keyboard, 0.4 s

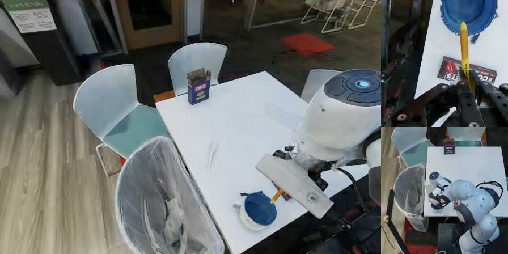R 280 475 220, 18 98 7, -64 6 77, 10. Camera 672, 1 76 65, 100 -2 0

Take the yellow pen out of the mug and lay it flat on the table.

> d95 r16 w58 k10 q16 j2 x10
